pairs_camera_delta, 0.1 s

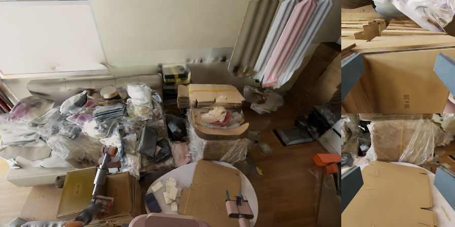R 429 543 1123, 6 -45 89, 100 5 -4, 78. L -449 451 1299, -1 74 68, 99 -8 11, 78. Camera 1428, 1 -70 -71

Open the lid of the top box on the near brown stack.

L: position x=-20 y=-3 z=+23 rotation rx=-0.5 ry=-2.2 rz=-2.8
